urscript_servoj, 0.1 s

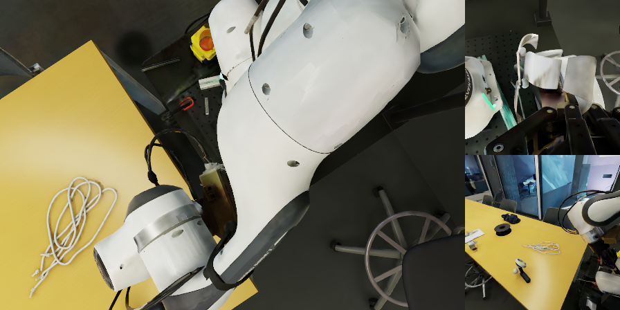R joints -8 -29 36 -153 37 80 18, 111 212 296, -75 14 -65, 19 98 -1, 5. Camera 129 131 997, -1 -2 -100, -85 53 0
servoj([-0.1470, -0.5069, 0.6347, -2.6742, 0.6473, 1.4024, 0.3159])
rq_move(241)

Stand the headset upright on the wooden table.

servoj([-0.2618, -0.1388, 0.6357, -2.3721, 0.4182, 1.3771, 0.3125])
rq_move(255)
